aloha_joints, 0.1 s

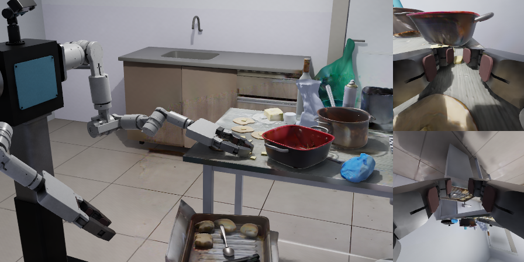R joints 119 -84 80 111 36 -99 -17, 555 -257 -63, 44 51 -74, -70 71 8, 54. L joints -94 -90 110 -99 32 34 -34, 844 390 18, 97 -2 -25, -3 -100 -3, 26. Torso joints 342. Base. Head 20 57. Camera 1309 -1276 734, -37 86 -34, 92 39 0
[-1.649, -1.566, 1.920, -1.735, 0.563, 0.587, -0.594, 0.25, 2.076, -1.468, 1.393, 1.931, 0.629, -1.726, -0.296, 0.53, 0.342, 0.000, 0.000, 0.000, 0.350, 0.999]

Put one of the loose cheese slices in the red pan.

[-1.649, -1.566, 1.920, -1.735, 0.563, 0.587, -0.594, 0.25, 2.076, -1.468, 1.393, 1.931, 0.629, -1.726, -0.296, 0.56, 0.342, 0.000, 0.000, 0.000, 0.349, 0.997]
